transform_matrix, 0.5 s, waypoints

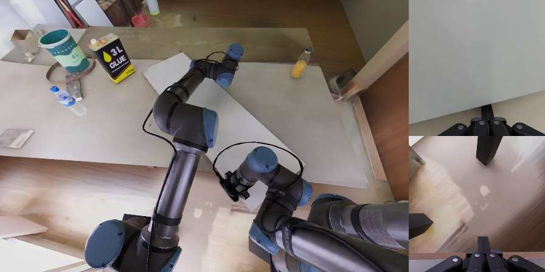R 218 -72 23, -12 22 -97, 74 67 6, 1. L 901 34 18, 34 31 -89, 66 59 46, 1. Camera 72 -6 758, 49 9 -87, 10 -99 -5
right matrix: -0.662 0.739 -0.121 0.218 0.708 0.671 0.220 -0.072 0.244 0.060 -0.968 0.023; gripper: 0.001
left matrix: -0.670 0.662 0.336 0.901 0.742 0.593 0.313 0.034 0.008 0.459 -0.888 0.018; gripper: 0.001

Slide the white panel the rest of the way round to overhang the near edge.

right matrix: -0.688 0.711 -0.146 0.227 0.686 0.702 0.191 -0.104 0.238 0.031 -0.971 0.023; gripper: 0.000
left matrix: -0.702 0.635 0.321 0.898 0.712 0.626 0.319 0.045 0.002 0.453 -0.891 0.022; gripper: 0.000
